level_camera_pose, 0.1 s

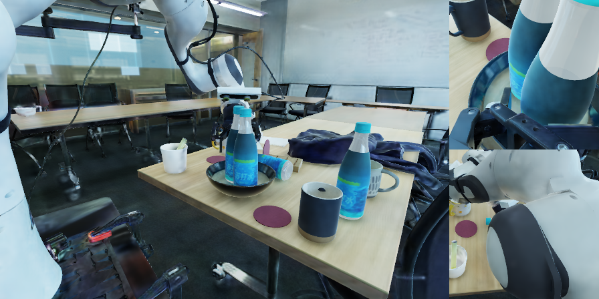R 37 210 648, 4 61 -79, -100 -2 -6, 90. Camera 325, 0 30 95, 100 0 0
R509553412504561421400498494090

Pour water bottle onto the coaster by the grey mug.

R510553412503561421400498494090
